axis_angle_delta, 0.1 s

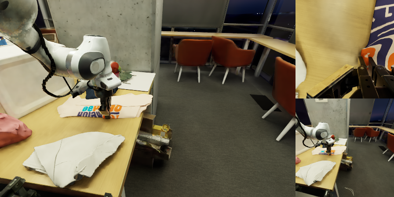R 696 42 18, -1 0 -100, 96 26 -1, 9. Camera 199 -248 447, 83 17 -52, 21 -98 1

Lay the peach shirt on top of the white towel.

position: -0.5 -0.1 3.0; rotation: 0.05 -0.53 0.85 0.6; gripper: 0.1
